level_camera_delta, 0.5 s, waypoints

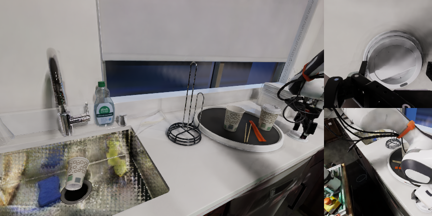R 753 408 707, -2 100 0, 32 0 95, 85. Camera 421, 3 40 92, 100 -7 0

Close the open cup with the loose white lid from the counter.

R492499497500500499472
